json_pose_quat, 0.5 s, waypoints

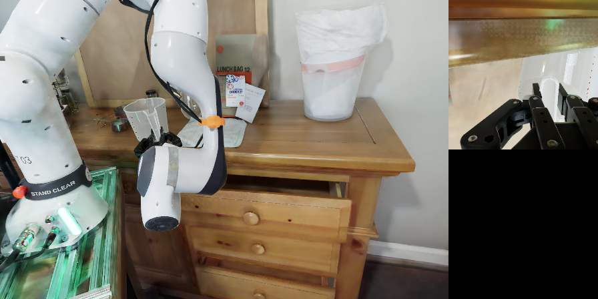R 237 174 56, 12 97 23, -99 14 -9, 22. Camera 220 -605 356, 24 86 -46, 94 -32 -11
{"arm": {"position": [0.237, 0.174, 0.056], "rotation": [0.610, -0.435, 0.445, 0.491], "gripper": 0.022}}

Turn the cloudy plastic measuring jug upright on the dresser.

{"arm": {"position": [0.236, 0.168, 0.055], "rotation": [0.606, -0.440, 0.447, 0.489], "gripper": 0.072}}
